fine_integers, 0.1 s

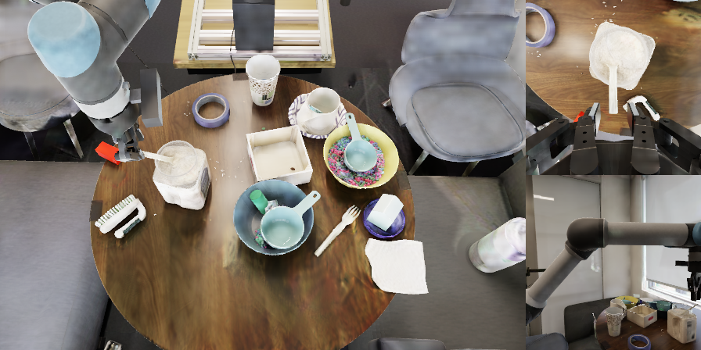R 744 -205 218, -9 -1 -100, 98 15 -9, 32. Camera 1110 33 815, -45 0 -89, -1 100 1
74364,-20536,21802,-20038,-23435,1027,3207

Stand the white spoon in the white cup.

74261,-20726,21233,-20080,-23375,1000,3197
